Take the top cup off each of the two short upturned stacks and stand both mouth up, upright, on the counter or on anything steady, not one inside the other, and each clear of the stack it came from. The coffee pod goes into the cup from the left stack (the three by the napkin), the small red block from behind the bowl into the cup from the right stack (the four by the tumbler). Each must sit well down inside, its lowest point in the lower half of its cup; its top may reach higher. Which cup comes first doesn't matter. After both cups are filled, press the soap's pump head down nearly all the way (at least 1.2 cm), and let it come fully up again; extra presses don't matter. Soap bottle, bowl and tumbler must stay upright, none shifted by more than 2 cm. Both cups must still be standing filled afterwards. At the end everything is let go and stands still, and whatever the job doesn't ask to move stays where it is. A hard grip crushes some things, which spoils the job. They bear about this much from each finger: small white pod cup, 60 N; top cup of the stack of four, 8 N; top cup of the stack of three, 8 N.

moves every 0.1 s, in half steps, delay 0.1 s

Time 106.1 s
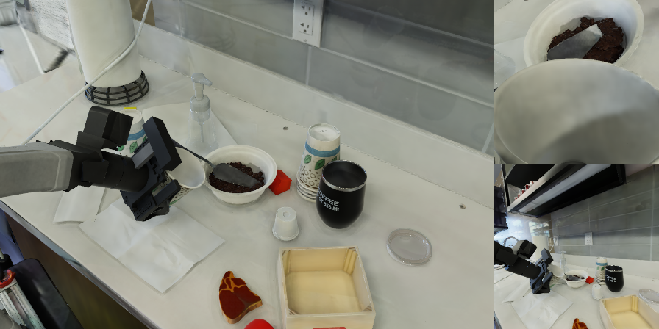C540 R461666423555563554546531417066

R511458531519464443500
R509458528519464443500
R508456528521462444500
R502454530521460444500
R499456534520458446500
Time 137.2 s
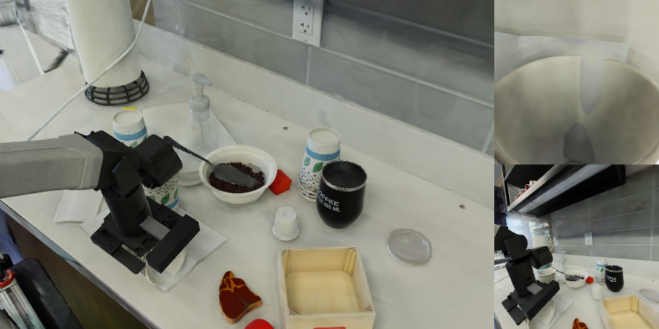C540 R450670399503598521442519421065

R508470496499496496500
R514456496499494491500
R525442494498488480500
R538432494499482472500
R547432486498476463500
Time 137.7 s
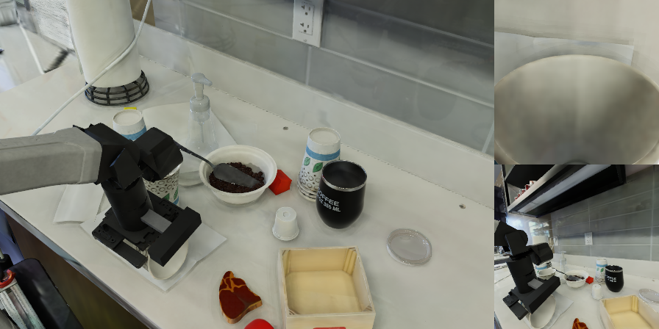C540 R452666400506598521444521420065

R553430482496472456500
R555434481495470452500
R557440481494468449500
R558452486494468447500
R559458494498468444500
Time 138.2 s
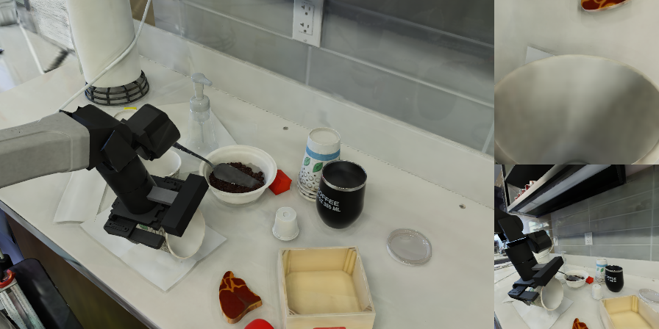C540 R459659398525595520463528411065

R559468505500468443500
R557480506500468443500
R550492508498466444500
R547494511498466444500
R550488515498466442500
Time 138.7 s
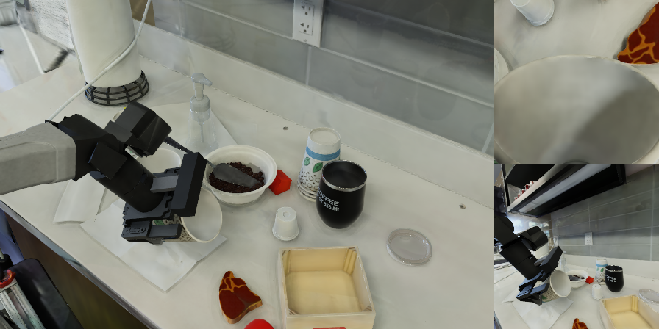C540 R467659397546585525489533406065

R553482518501466441500
R554480520501466439500
R554478522501466439500
R551476524501466439500
R551472524503468440500
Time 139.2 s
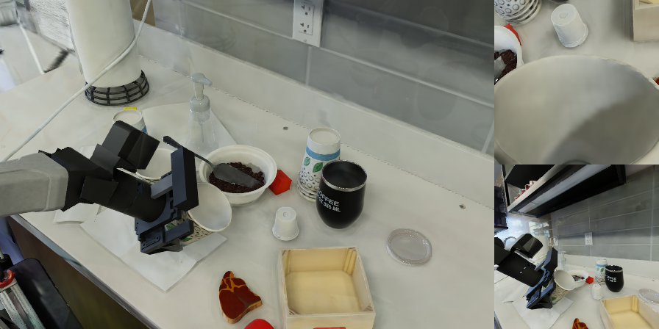C540 R474663398562571533517530406065

R547470522504468438500
R541470522504468438500
R532468519504468438500
R523466518504468438500
R513464517504466438500
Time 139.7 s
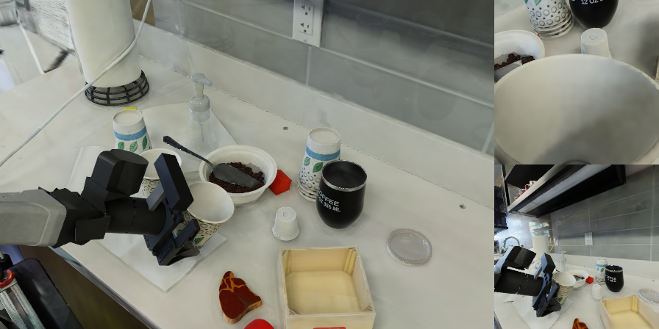C540 R478668399572552545541519411065

R506464519506466439500
R502466520506468445500
R501468522508470450500
R502470526510476459500
R502478526508480469500
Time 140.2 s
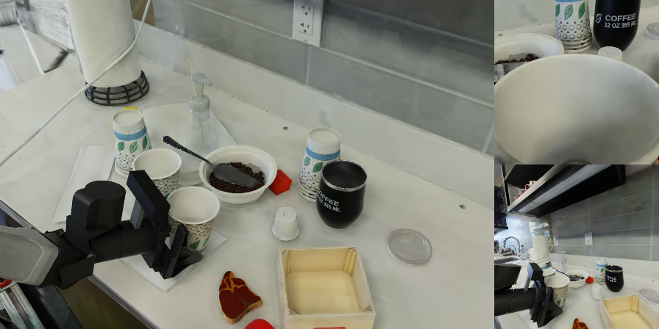C540 R478670398577533555557504418065

R501484523506484477500
R499486521506486483500
R500490519504488487500
R499498516503490491500
R497502514503490492500
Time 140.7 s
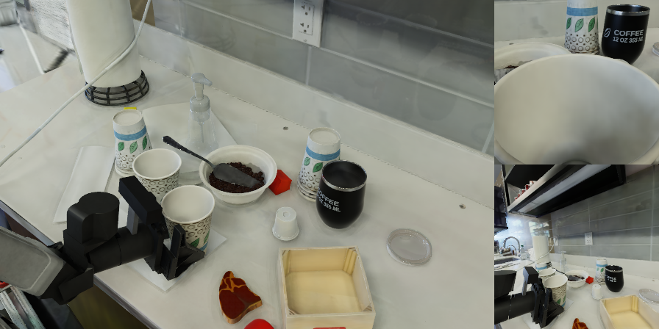C540 R479671399577525559561501420065

R496500513502490494500
R496494513502490494500
R496494511499492496500
R494496511499492496500
R495496509499492497500
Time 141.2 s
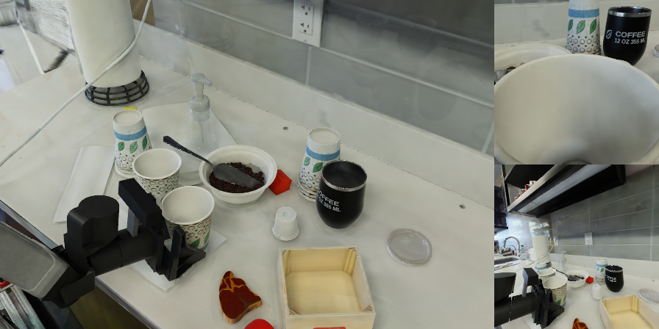C540 R479672400577523560561501421065

R495496509499492497500
R496498507499494497500
R498498506
R499498504
hold
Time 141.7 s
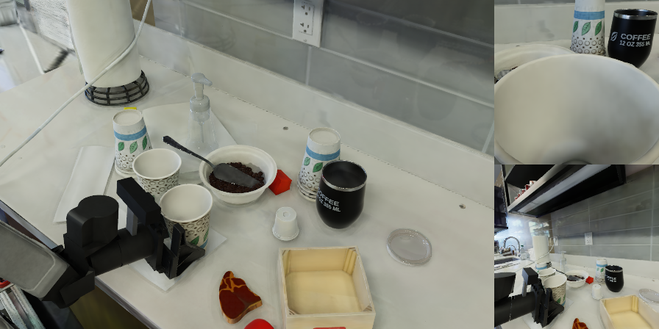C540 R478671401576522562563500423065

hold
hold
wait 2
R500500500500500500514
R500500500500500500509
R500500500500500500506
